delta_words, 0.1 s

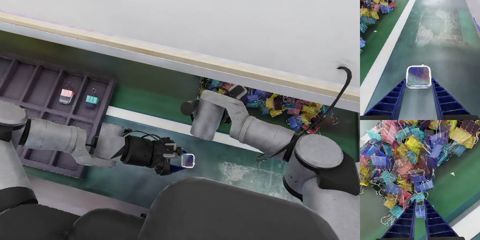R 164 813 331, 36 81 47, 63 17 -76, 18. L 16 830 129, 82 57 -6, -8 1 -100, 50. Camera 876, 0 95 32, 100 0 0

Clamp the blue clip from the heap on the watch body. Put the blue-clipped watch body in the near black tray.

R left 1 up 9 away 1 tipaway 0 close 18 L right 0 tipaway 0 close 42
